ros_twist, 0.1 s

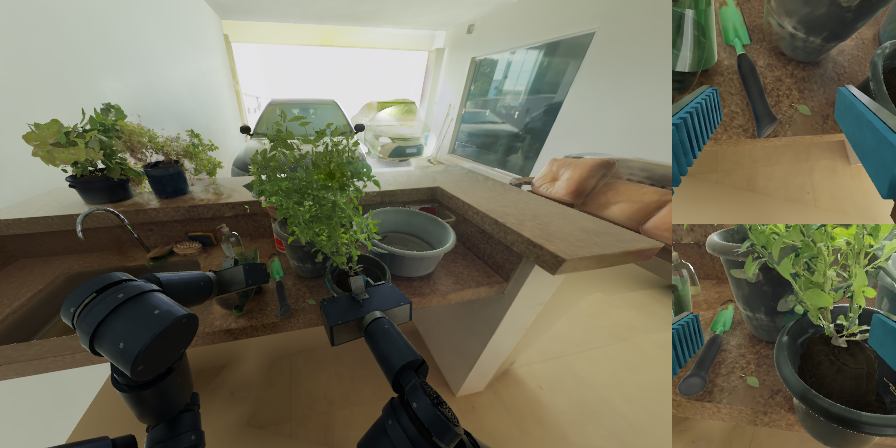R 525 -20 233, 92 30 -26, 31 -95 0, 84. L 534 200 229, 75 -18 -64, 4 -95 31, 56. Base. Camera 144 0 618, 86 0 -51, -1 -100 0

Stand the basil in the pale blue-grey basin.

right_twist: {linear: {x: 0.000, y: 0.000, z: 0.000}, angular: {x: 0.00, y: 0.00, z: 0.00}}
right_gripper: {position: 0.083}
left_twist: {linear: {x: 0.000, y: 0.000, z: 0.000}, angular: {x: 0.00, y: 0.00, z: 0.00}}
left_gripper: {position: 0.055}
cmd_vel: {linear: {x: 0.041, y: -0.026}, angular: {z: -0.04}}
